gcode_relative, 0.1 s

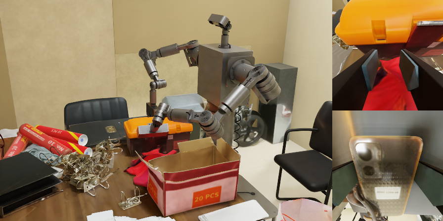R 302 -329 49, 0 1 -100, 2 -100 -1, 82. L 435 19 154, -10 -78 -62, -99 12 0, 33. Camera 942 1680 934, -32 -88 -34, -94 34 0

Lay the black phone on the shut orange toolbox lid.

T1 G91 G1 X0.5 Y-0.3 Z0.3
T2 G91 G1 X0.0 Y0.0 Z0.0 A0.0 B0.0 C0.0 S32.9
